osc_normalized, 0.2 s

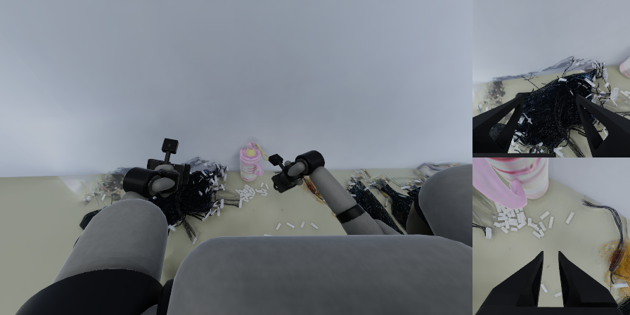R 461 -123 86, 29 15 -94, 44 -90 -1, 25. L 462 290 200, 74 12 -66, -3 -98 -21, 89. Base. Camera 63 62 678, 69 -1 -72, -1 -100 0

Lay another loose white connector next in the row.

[0.172, -0.025, -0.038, 0.004, -0.023, -0.158, 0.46, 0.000, 0.000, 0.000, 0.000, 0.000, 0.000, -0.97, 0.000, 0.000, 0.000]
